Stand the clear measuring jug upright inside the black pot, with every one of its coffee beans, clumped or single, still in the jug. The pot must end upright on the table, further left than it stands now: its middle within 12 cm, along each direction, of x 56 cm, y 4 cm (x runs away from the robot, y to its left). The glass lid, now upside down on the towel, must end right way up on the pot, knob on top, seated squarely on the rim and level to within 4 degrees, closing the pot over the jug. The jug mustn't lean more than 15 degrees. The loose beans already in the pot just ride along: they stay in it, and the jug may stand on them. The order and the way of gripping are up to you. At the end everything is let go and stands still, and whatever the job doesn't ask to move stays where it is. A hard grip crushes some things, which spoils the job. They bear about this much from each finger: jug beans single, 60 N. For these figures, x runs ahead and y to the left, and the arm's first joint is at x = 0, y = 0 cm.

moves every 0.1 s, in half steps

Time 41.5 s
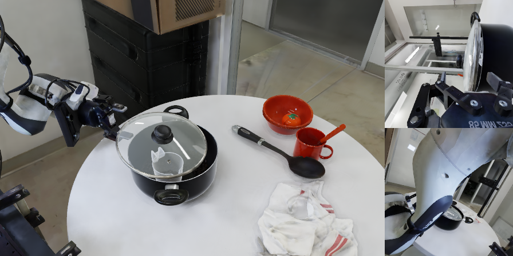C539 R457647434588490453509599495088e377563392

R483532514504496507500
R467524521504496507500
R452516528505496510500
R449494531510496522500
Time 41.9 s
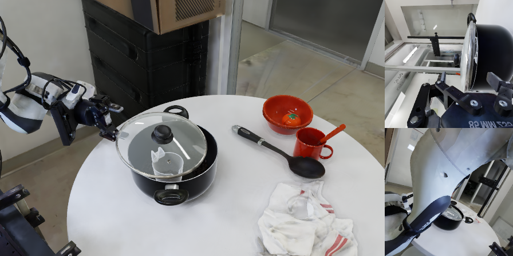C539 R453649436588493453507600497088e377562392

R452474530516496532500
R468446518526498554500
R484424504533498570500e541230483
R507416477539500587500
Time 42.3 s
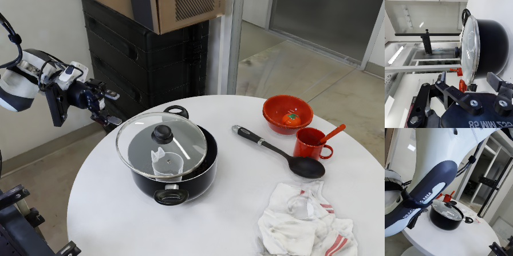C539 R450641443588513455489599507088e379546392

R518414453545500597500
R532422434548498600500
R534430414547498601500
R531452401547496601500
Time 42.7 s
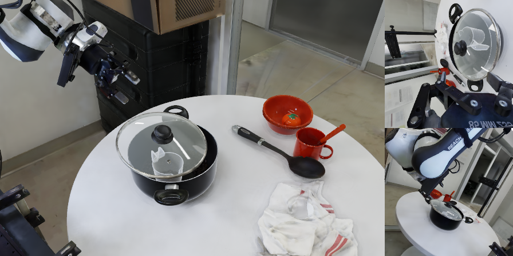C539 R462628441572558461449582528088e395510381

R526468405550496600500
R527486414552496599493
R533496424553496595493
R535506437552496586490
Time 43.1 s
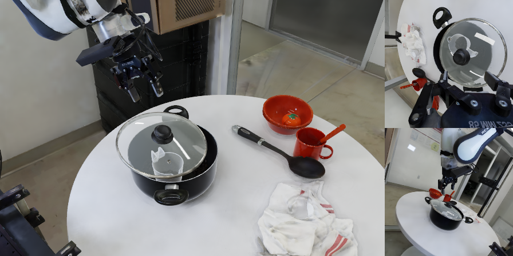C539 R473626429534591477419541542081e412491362

R538508449550496577500
R524508468543498559494
R513506485536498542500
R494502500525498522500
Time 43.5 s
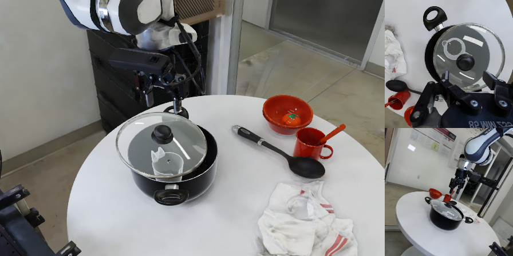C539 R481627421503600493412506546075e424489352

R481502513517498511500
R476502518512500503500
R478502517510500501500
R484502512509502498500
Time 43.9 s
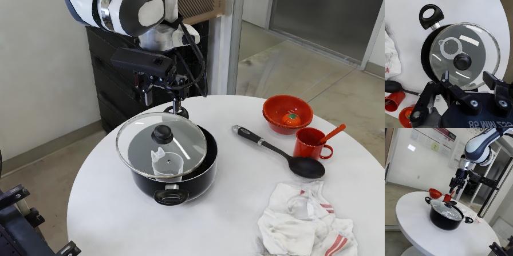C539 R480627422499600496411501545075e425489350

R488502507509502498500
R491502503509502498500
R493500502507500498500
R496496499
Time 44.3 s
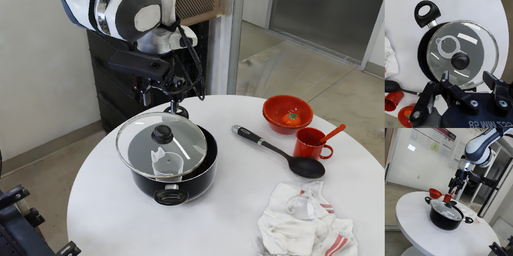C539 R479628423500600499411500546075e425488350

R499492498
R499492498
R501492498
hold
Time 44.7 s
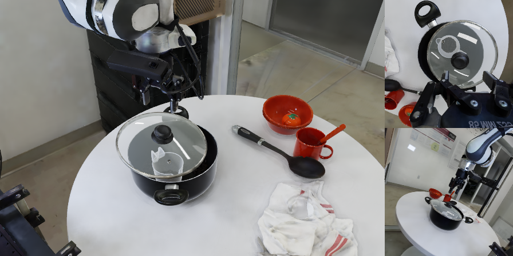C539 R479627423500600500411500546075e425488350

hold
hold
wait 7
R502514501501500504500
R502524501502500507500
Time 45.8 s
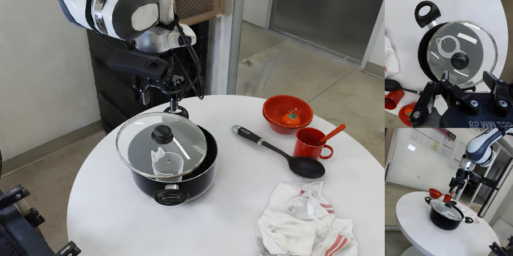C539 R479627423500600501411499546075e425488349

R502548499505500512500
R506570500508500515500
R510582503510500515500
R510588507511502514500
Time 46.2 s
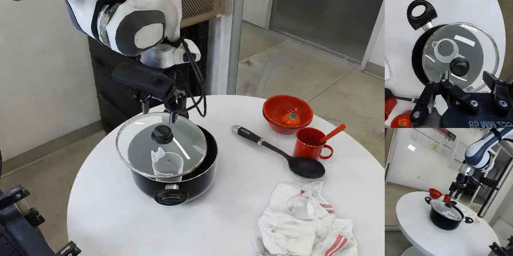C539 R478635421492600504411491546075e430491350

R511580514507502511500
R509572519505500506500
R506554523
R506538523
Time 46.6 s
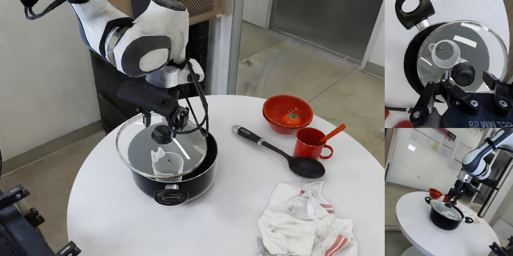C539 R478645420488599505412487546075e435497352

R506522521
R509512517
R510508515
R511506514
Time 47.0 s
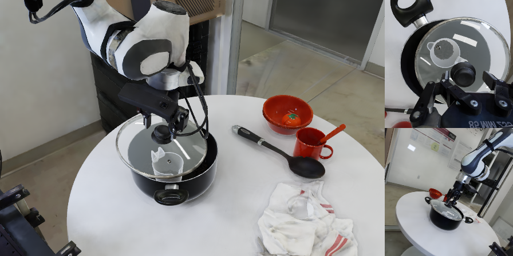C539 R478646422488599506412487546075e436498353

R507506512
R504506507
R503506505
hold
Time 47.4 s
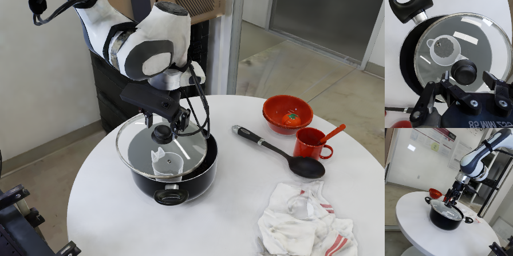C539 R479647423488599507412487546075e437499354

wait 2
R501498496
R501498496
R501498496
R501498496
R501498496
R501498496
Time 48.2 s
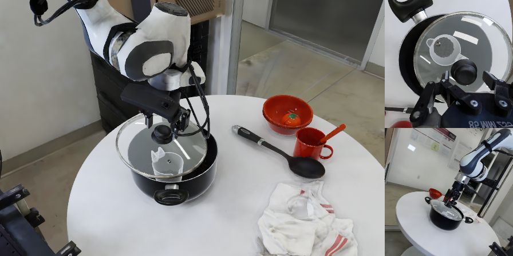C539 R479647423488599506412487546075e437500354

R501498498
hold
hold
R499496498500500500460
R501496498500500500460
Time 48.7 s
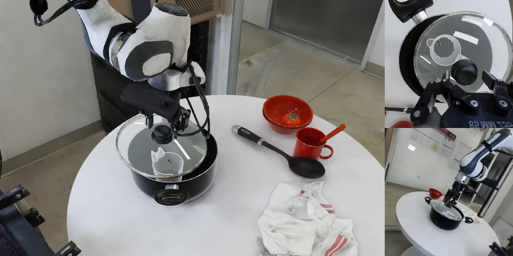C539 R479647423489599506412487546067e437500354

R501496498500500500460
R501496498500500500460
R499496498500500500460
R498498499500500500460
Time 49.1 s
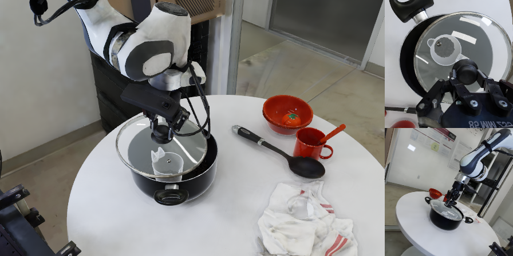C539 R479647423489599506412487546047e437499354

R498494499499500498460
R499490498497500495460
R499480498493500489490
R501470498491502483490
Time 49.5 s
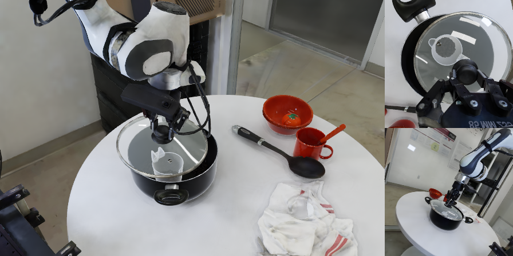C539 R479647423491599505411490545047e436499355

R507466496489504482490
R512462493491504483490
R525470486493504488490
R535478481497504491490
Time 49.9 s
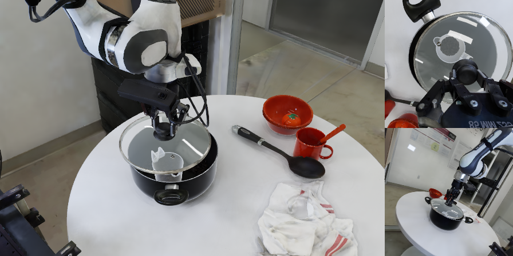C539 R481645423498600500411498545047e432498357

R533490479497504495490
R531498480
R520504489
R512512495
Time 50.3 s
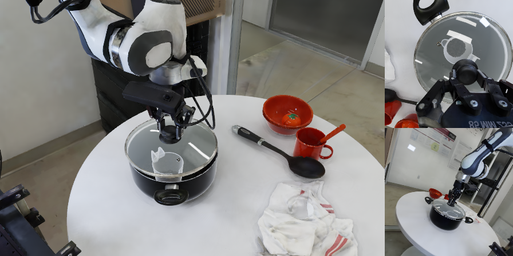C539 R485645420500600499411500546047e433498357

R506514500
R506514502
R508508502
R509502505
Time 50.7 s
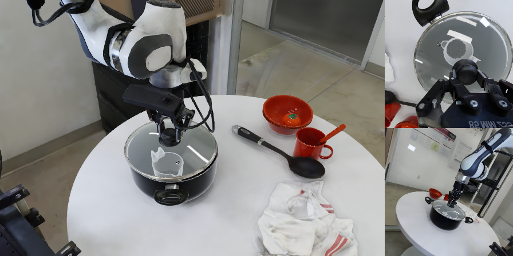C539 R484647419499600499411500546047e433499357

R509502505
R509502505
R509502505
R507502504
R505502504
R503500503
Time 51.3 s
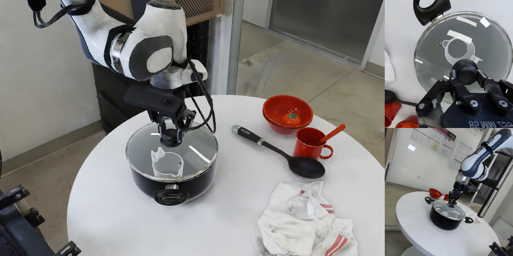C539 R485647419500600499411501546047e433499357

R501498504
R500498506
R498498506
R499498504
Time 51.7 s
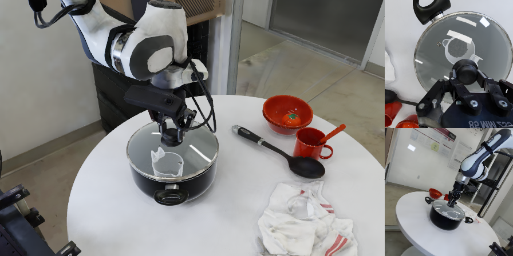C539 R486647420500600499411501546047e434499357

R498500501
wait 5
R502502501
R504506501
R502510501
R500512500
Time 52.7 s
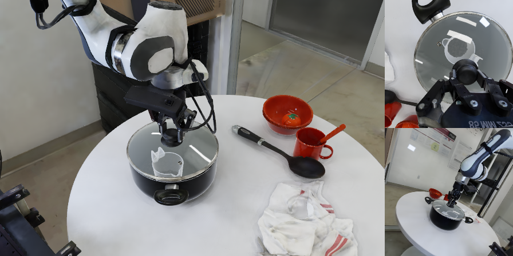C539 R486648420500600499411500546047e434500357

R500508500
R500506500
R500506500
R500506500
R500506500
R500506500
R501506498
R501506498
R501506498
R501506498
R501506498
R501506498
R500506500
R500504500
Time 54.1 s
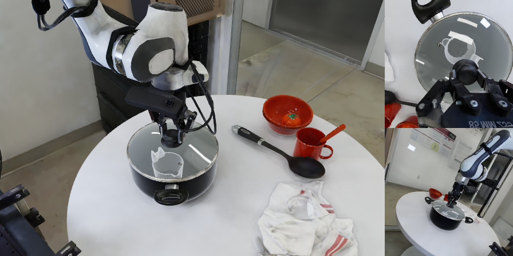C539 R486648420500600499411500546047e434500357

hold
hold
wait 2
R498500499500500500528
R498500499500500500528
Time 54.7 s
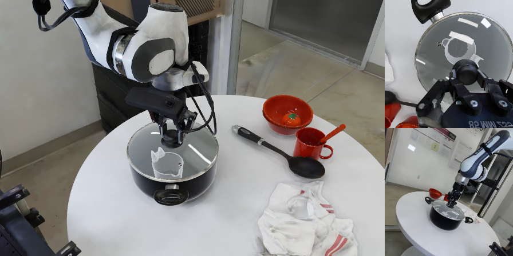C539 R486649420500600499411500546050e435500358

R498500499500500500528
R498498499502500501521
R499486502502500501512
R500476500
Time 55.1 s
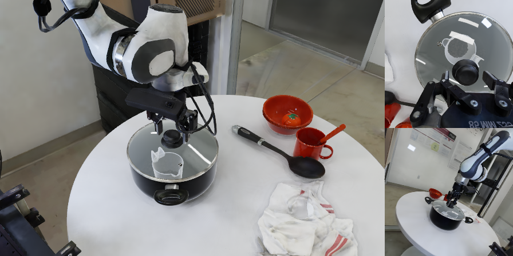C539 R486649420500600499411500546075e435500357

R498444499
R497414497
R493376494
R487348486
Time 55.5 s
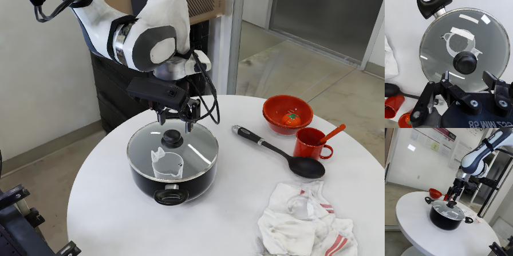C539 R488640422502600501411501546075e432496355

R483338480
R476338476496500505500
R471370473496500505500
R469402472498500508500
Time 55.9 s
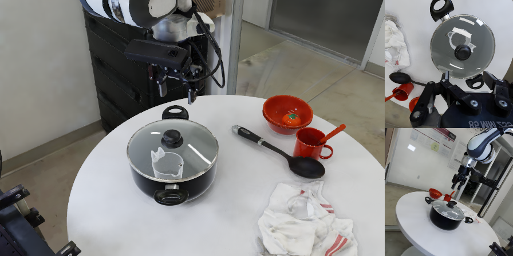C539 R490619423503600500411503546075e425487348

R469444472498500508500
R470472474498502508500
R471488477500500508500
R471494477500500508500
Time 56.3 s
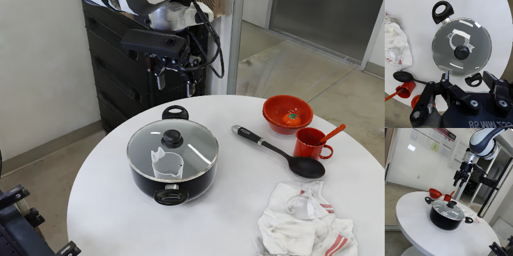C539 R489615422503600500411503546075e423485346

R473492479500500508500
R474490482500500508500
R479488486500500506500
R484488489
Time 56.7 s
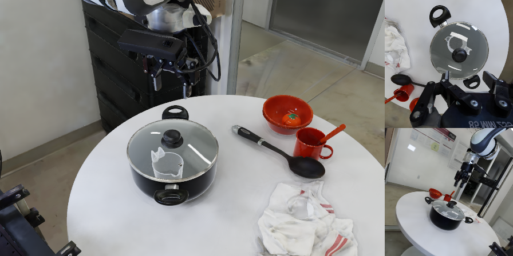C539 R487614421501600500412501547075e422484345

R492490491
R495496494
hold
R501504502
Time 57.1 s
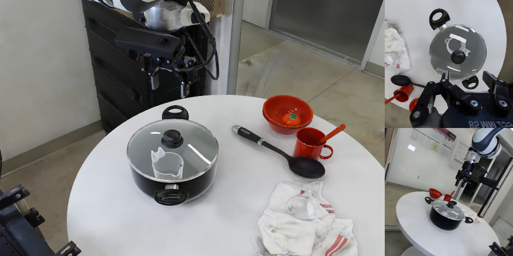C539 R485613419500600500411500546075e421483344

R503504503
R503504505
R503504505
R503504505
R503504505
R505504504
R505504504
R505504504
R505502506
R505502506
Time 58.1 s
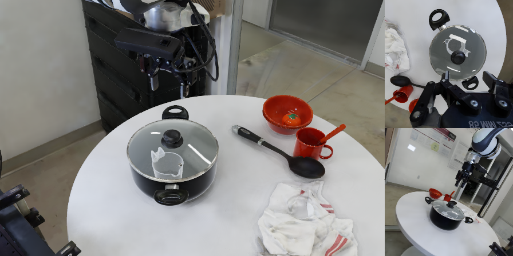C539 R485614419500600500411500546075e421483344

R505500506
R505500504
R503500503
hold
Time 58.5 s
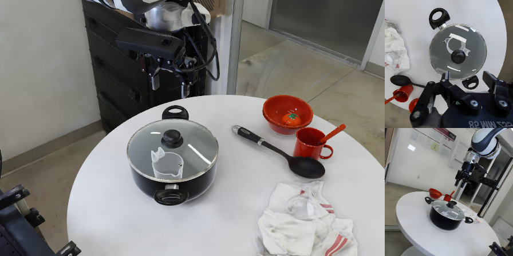C539 R486614420500600500411500546075e422483344

hold
hold
hold
hold
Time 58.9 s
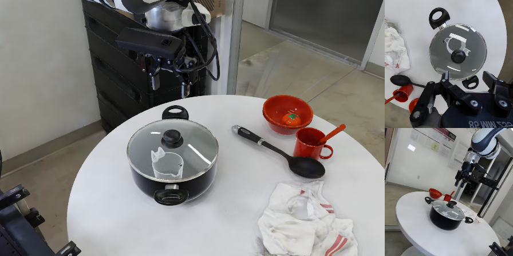C539 R486614420500600500411500546075e422483344

done
